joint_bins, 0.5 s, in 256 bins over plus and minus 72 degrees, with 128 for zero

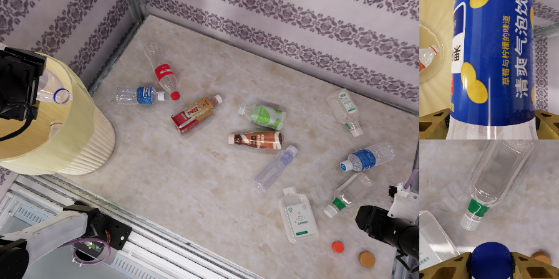R joints -13 87 74 -60 -7 -15, 322 -359 149, 30 5 -95, 5 -100 -4, 29. L joints 16 75 109 -85 -11 -74, 249 410 371, 53 37 -76, 82 -3 56, 58. Camera 161 6 773, 28 13 -95, 41 -91 0

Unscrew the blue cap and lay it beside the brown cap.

115 156 133 134 134 141 0 165 134 117 132 160 99 46
